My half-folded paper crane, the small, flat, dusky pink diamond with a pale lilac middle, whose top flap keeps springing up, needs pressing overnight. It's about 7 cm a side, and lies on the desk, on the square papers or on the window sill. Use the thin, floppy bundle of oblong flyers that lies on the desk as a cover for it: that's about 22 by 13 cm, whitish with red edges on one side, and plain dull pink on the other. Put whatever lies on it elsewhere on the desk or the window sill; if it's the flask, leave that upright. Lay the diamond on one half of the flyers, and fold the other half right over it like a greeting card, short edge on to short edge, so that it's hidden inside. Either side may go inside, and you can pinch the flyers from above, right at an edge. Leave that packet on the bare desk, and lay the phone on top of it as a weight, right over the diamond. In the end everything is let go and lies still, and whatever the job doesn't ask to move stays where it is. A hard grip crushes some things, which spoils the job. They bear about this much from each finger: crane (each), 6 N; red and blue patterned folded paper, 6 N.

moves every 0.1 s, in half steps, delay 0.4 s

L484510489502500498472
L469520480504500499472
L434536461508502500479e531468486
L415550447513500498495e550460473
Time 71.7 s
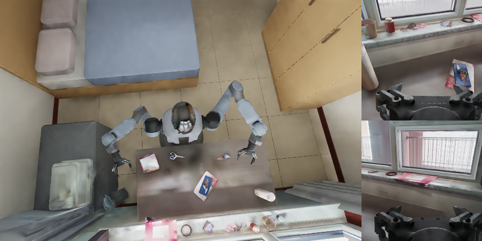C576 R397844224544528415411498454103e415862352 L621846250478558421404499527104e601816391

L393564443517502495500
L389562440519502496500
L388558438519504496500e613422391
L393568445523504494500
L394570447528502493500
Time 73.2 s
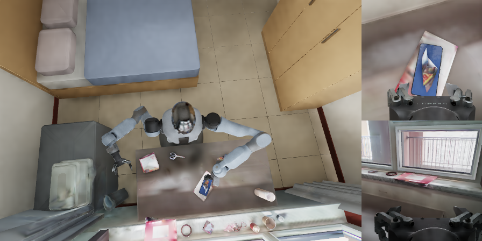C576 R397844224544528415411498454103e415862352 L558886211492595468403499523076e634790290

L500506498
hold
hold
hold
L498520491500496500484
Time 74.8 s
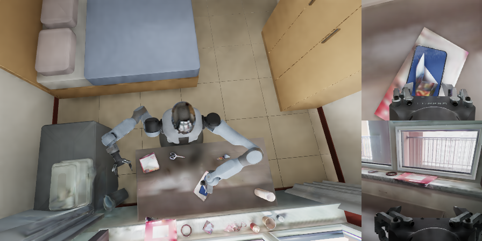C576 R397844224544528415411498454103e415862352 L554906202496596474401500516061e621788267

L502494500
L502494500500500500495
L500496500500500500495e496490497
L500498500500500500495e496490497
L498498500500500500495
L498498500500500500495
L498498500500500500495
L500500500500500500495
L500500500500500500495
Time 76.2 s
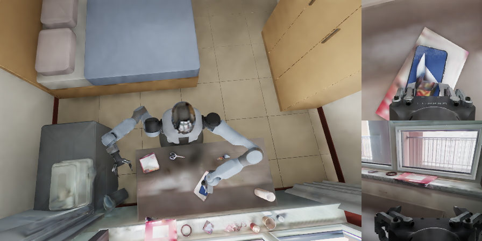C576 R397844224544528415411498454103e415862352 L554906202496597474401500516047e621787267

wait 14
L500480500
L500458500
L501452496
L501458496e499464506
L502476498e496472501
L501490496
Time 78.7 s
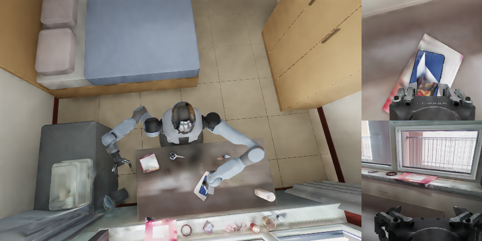C576 R397844224544528415411498454103e415862352 L555897202496597474401500516045e621781268

L436504545
L420504556
L406504565
L404504565
L404506567
L406506567
L422516556
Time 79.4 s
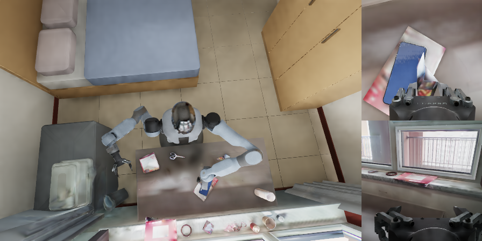C576 R397844224544528415411498454103e415862352 L541898210496596474401500515044e616781262

L434524544
L466540526e477556479
L488548512e495558493
L504542503
L502526498
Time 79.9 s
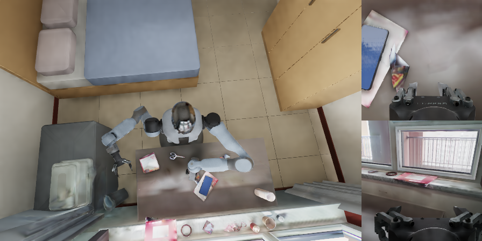C576 R397844224544528415411498454103e415862352 L519900225496596474401500516044e603786250

L500512498
L500506498
hold
hold
hold
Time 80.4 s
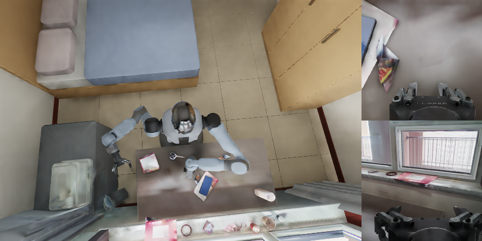C576 R397844224544528415411498454103e415862352 L516908228496597474401500516044e600794247

hold
L500500500500500500532
L500500500500500500532
L500500500500500500523
L500500500500500500506
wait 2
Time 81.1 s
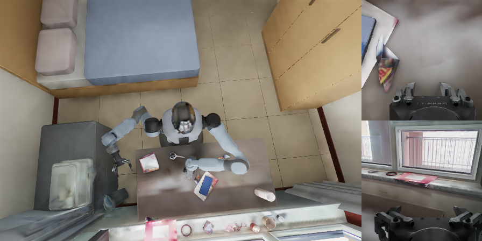C576 R397844224544528415411498454103e415862352 L516909227496597474401500516060e600795247

hold
L501480504
L502460509
L518446503500504500521
L531442498500506500521
L560456473500508500516e569476556
L580474454500512500505e580484570
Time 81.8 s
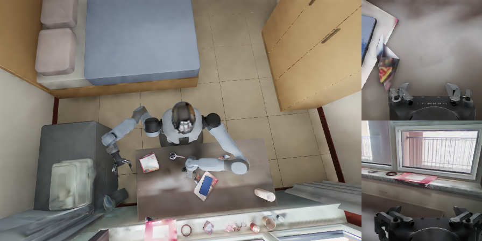C576 R397844224544528415411498454103e415862352 L516907228496597474401500516074e601794248

L603486440500512500500
L607488433498514500500
L611490430498512500500
L611492434500512500500
L593506441500508500500e518470534
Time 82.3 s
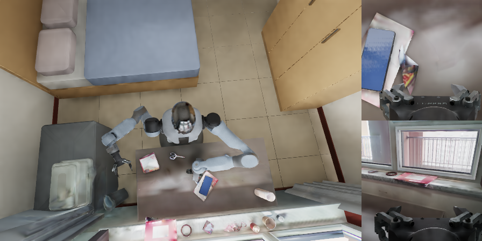C576 R397844224544528415411498454103e415862352 L529897223493597476403500525095e614787259

L573520447498506500500e499466506
L541524465
L518526481
L499516496e485488481
L502508500e488484488
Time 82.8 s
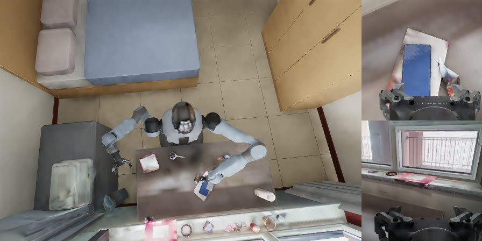C576 R397844224544528415411498454103e415862352 L553897207489597476407499537096e625783274

L503498496
hold
hold
hold
L497514493
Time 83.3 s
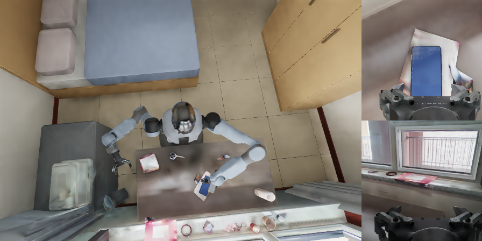C576 R397844224544528415411498454103e415862352 L557901204490596476408500538096e623779271

L494528487
L498536489e470488466
L500532490e468480465
L505524493
L505520497
L502512502
L500506502e490490490
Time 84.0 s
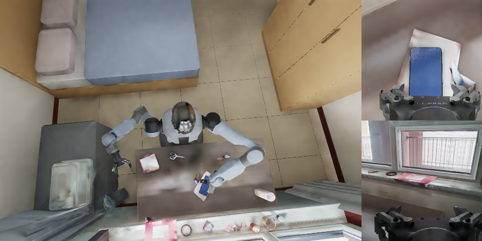C576 R397844224544528415411498454103e415862352 L555906202489596476408500538096e620779267

Le489488492
hold
hold
hold
hold
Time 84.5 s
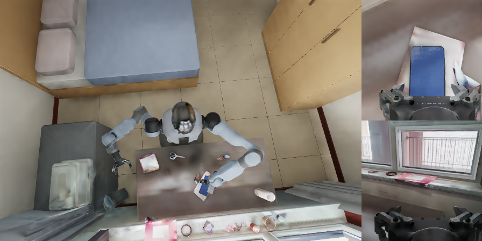C576 R397844224544528415411498454103e415862352 L556909202490596476408500538096e617778264

hold
L500500500502500500464
L500500500502500500464
L500498498500502500473
L500498500500502500486
L500500500500500500486
L500500500500500500486
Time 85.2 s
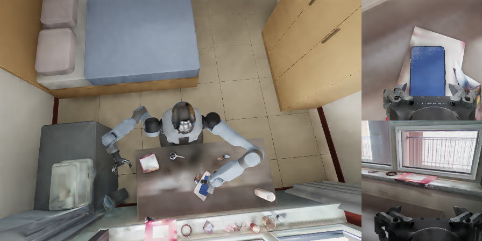C576 R397844224544528415411498454103e415862352 L556909201490597476407500538081e616777264

L500484500
L500470500
L500452498
L498444498e488444510
L498452498e481440504
L498466498
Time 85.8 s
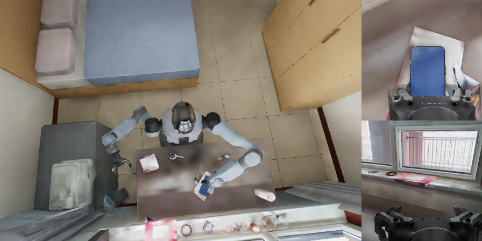C576 R397844224544528415411498454103e415862352 L556907202490597476408500539075e616775264

L502486500
L500496500
hold
hold
L521500498500494500490
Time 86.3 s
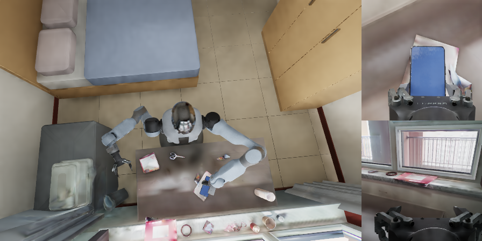C576 R397844224544528415411498454103e415862352 L556897201490597476408500538075e615766267

L544500494500486500490
L586502488500474500490
L613502483500466498490e520486532
L632502481498460498490e518484534
L633498477498460500490
L634502479498460500490
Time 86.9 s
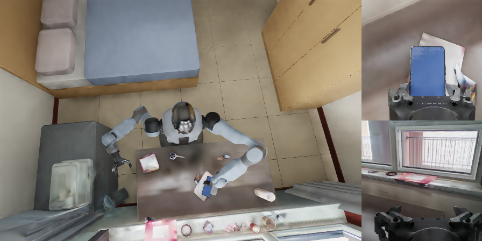C576 R397844224544528415411498454103e415862352 L562897201491597476405499532075e617766269

L635502477498460498490
L612514481498466498490
L591524485500474500490
L548544495500486500490e490512478
L523554498e484512466
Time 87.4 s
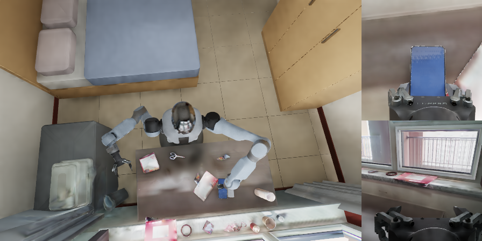C576 R397844224544528415411498454103e415862352 L593898197500597475400500499075e623766277

L502544502
L504532501
L502514498
L500504498
hold
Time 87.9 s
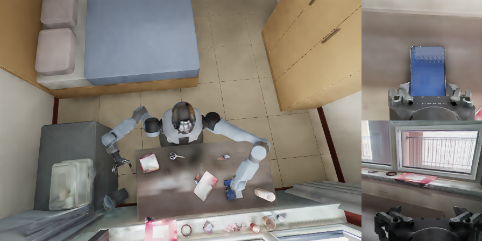C576 R397844224544528415411498454103e415862352 L608906195504597474401500484075e623769276

hold
L500500498500500500522
L500500498500500500522
L500500500500500500518
L500502502500500500505
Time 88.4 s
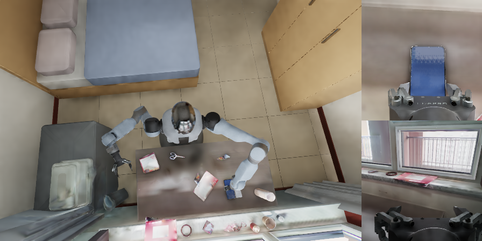C576 R397844224544528415411498454103e415862352 L608909195504597474401500484075e623771274

hold
hold
hold
L498482508
L498462512
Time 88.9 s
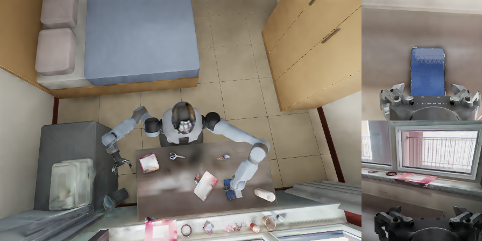C576 R397844224544528415411498454103e415862352 L608909195505596474401500484095e623770275

L485444515500500500467
L470440521500502500467
L432456526500504500475
L405474530500506498492e481470490
L377488533500510498500e473480472
L372492532500510498500
L369496536502508498500
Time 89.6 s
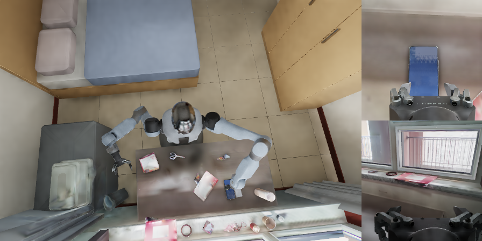C576 R397844224544528415411498454103e415862352 L604899198505596474401501484067e623765279

L370496538502508498500
L371496536500510498500e473520452
L372498539501510496500e473534450
L370500538502508498500
L371498536502510498500
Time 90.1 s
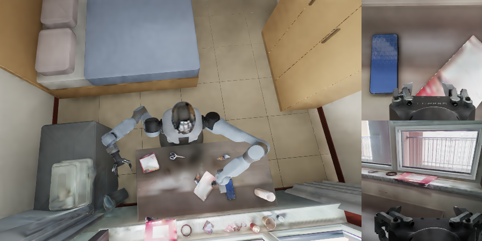C576 R397844224544528415411498454103e415862352 L575896206506596474401503489062e616761271

L395506527500508498500e460546445
L415516518500506498500e476566455
L453528509
L480526496
L501514494e511532498
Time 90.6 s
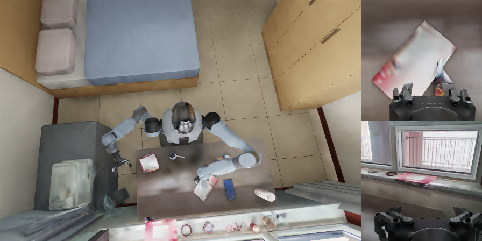C576 R397844224544528415411498454103e415862352 L544895213507596474400506497062e605765258

L500504498e514524503
hold
hold
hold
hold
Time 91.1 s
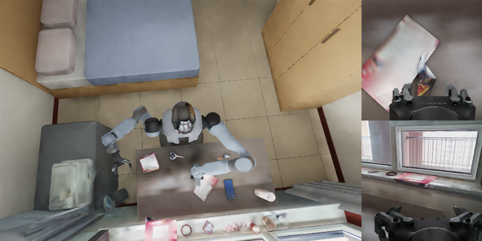C576 R397844224544528415411498454103e415862352 L535900215507596474400506499062e602776251

L503516493500500500495
L505532485500500500495
L505538487e511548498
L504532491e514554501
L502528498
L500520498
L498510498
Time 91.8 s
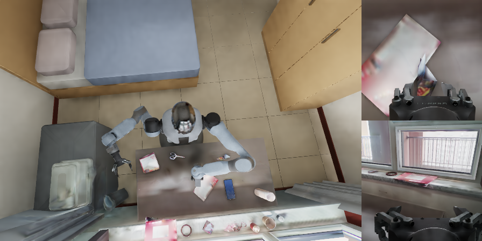C576 R397844224544528415411498454103e415862352 L535903213506596474400506499058e603779251

L498504500e506514503
Le507512503
hold
hold
hold
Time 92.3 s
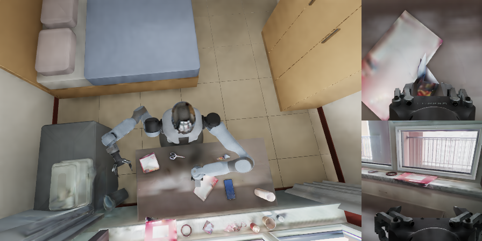C576 R397844224544528415411498454103e415862352 L536908212507596474400506499058e604787251

hold
L502500500500500500495
L500500500500500500495
L500500500500500500495
L500500500500500500495
L500500500500500500495
L500500500500500500495
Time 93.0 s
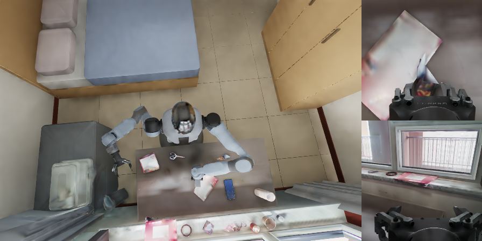C576 R397844224544528415411498454103e415862352 L536908212506596474400506498055e605788251

L500500500500500500495
L500500500500500500495
hold
hold
hold
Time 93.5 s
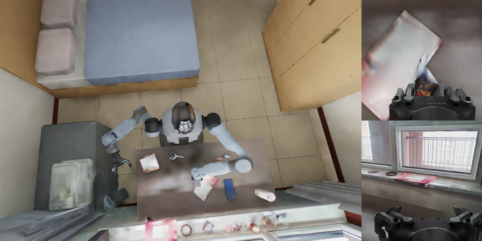C576 R397844224544528415411498454103e415862352 L536908212506596474400506498048e605788251

hold
L500490500500500500495
L500480500500500500495
L498476498500500500495
L498476500500500500509e518512512
L500486500e516516511
L497498504
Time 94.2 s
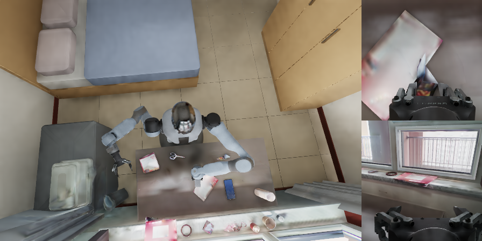C576 R397844224544528415411498454103e415862352 L536907212507596474400506498045e605788251

hold
hold
hold
L483500515
L466500528
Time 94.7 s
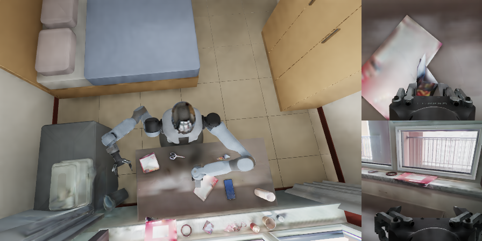C576 R397844224544528415411498454103e415862352 L536904212507596474400507498045e607789253

L449500543
L442500548e474534479
L446502547e475538481
L451506542
L468510527
L481516517
L495520507
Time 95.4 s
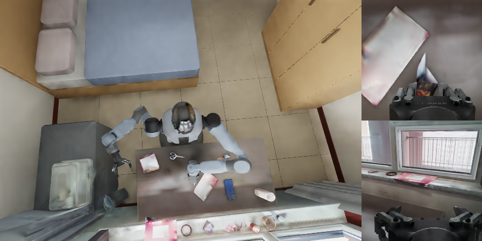C576 R397844224544528415411498454103e415862352 L526904220507596474400507498045e602792249

L497522504
L498514500
L498506500
hold
hold
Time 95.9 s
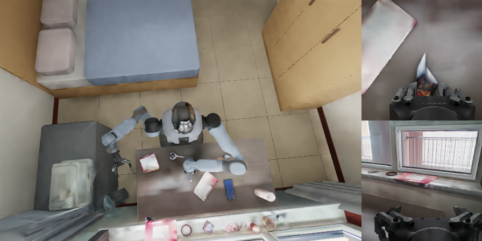C576 R397844224544528415411498454103e415862352 L520907225507596474400506499045e597797246

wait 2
L500500500500500500527
L500500500500500500527
L500500500500500500520
L500500500500500500506
hold
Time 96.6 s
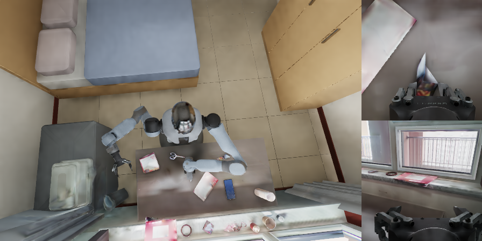C576 R397844224544528415411498454103e415862352 L520908225507596474400506498048e597798246

hold
hold
hold
L502478498
L503458496
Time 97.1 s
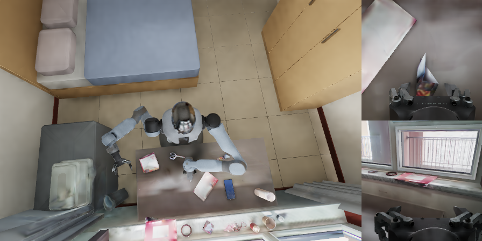C576 R397844224544528415411498454103e415862352 L520908225507596474400506498072e597797246

L508436477498504502515
L515428462495508503515
L532428429491512504511
L542434406487516506500
L554436390485514505500
L554438390487514504500
L553438386487516504500e544486545
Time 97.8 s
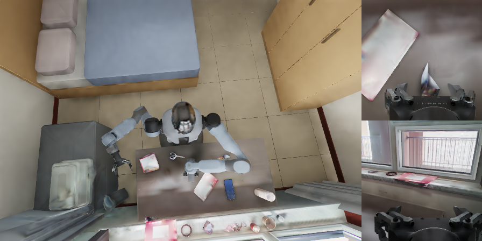C576 R397844224544528415411498454103e415862352 L523896220504596473400505503085e602790249

L555436384487516506500e539488542
L556438387487514506500
L556436387487514506500
L556438389487514506500
L561436385487514506500e502460513
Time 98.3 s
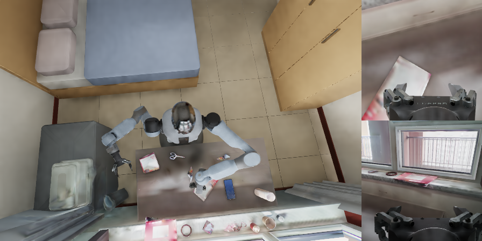C576 R397844224544528415411498454103e415862352 L534881194494592462402502519086e614783260

L558438387487514506500e489444504
L563434384485514503500
L560440387487514504500
L560446389489514504500e468466477
L545470403491508502500e459474468
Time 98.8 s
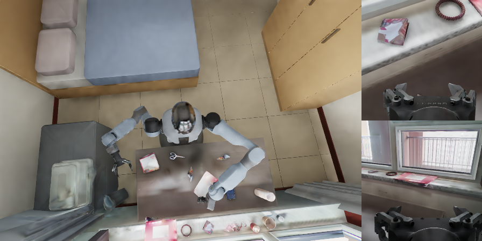C576 R397844224544528415411498454103e415862352 L545867167482587454406499535086e618778265

L533492415492504500500
L512512447
L505520473
L502512490e480484488
L500504498e485478495
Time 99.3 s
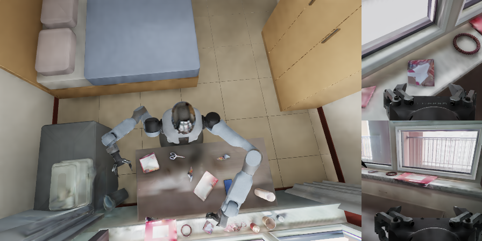C576 R397844224544528415411498454103e415862352 L556856142472581449412500548086e611770261

L505494497
L502496498
hold
hold
L494512489
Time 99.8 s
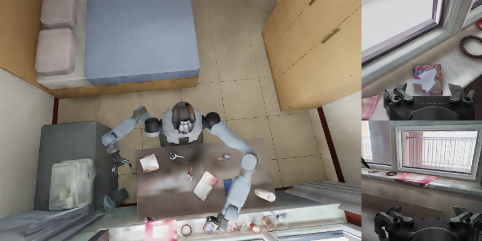C576 R397844224544528415411498454103e415862352 L557859136472581449412500548086e606769256

L486530477
L484542477
L488540479e463504472
L495530485e467492479
L501524494
L507510497
L502506500
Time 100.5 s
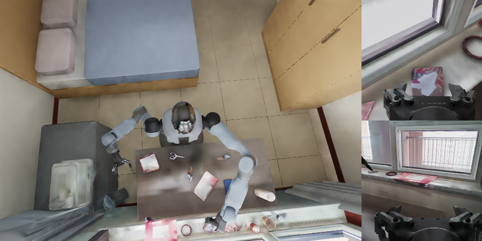C576 R397844224544528415411498454103e415862352 L554864133472581448412500548086e602772253

hold
hold
hold
L500496498
L499490496
